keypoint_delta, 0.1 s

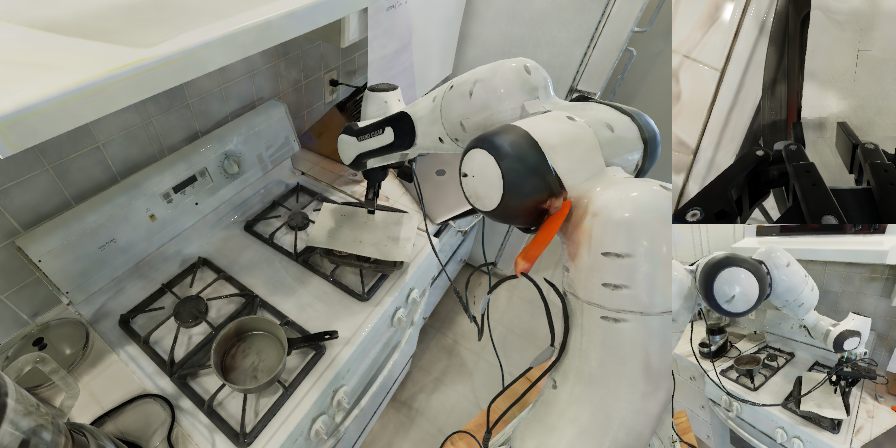R 95 688 754, 0 100 -1, -25 -1 -97, 26. Camera 786, -1 71 71, 100 1 0

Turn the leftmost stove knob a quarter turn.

R498461497499500498500501507
